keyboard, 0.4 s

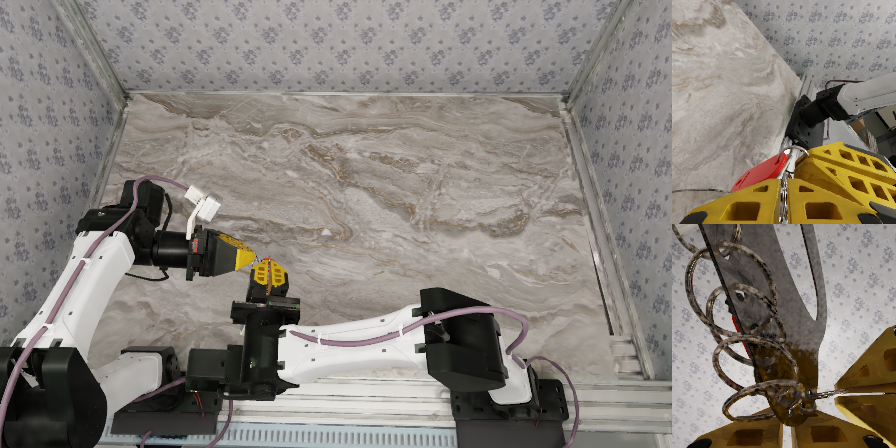R -117 697 322, -3 11 99, -96 -26 0, 3. L -149 694 339, 97 24 2, 19 -72 -66, 1. Camera 925, -1 87 50, 100 1 0

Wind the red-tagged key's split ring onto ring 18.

R> x3 L> x1
